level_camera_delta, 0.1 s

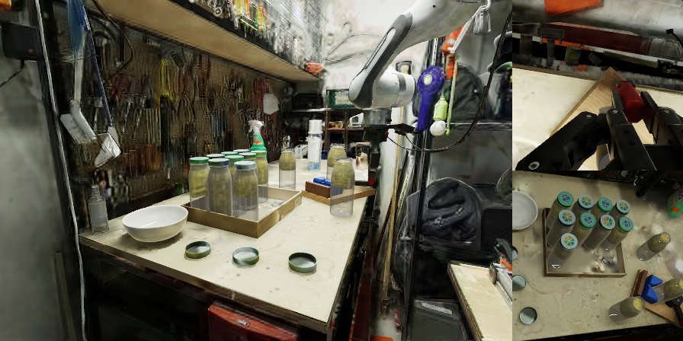R 398 186 861, 0 100 1, -31 1 -95, 24. Camera 262, 0 19 98, 100 1 0

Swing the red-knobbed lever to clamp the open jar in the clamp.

R505501517499471499476
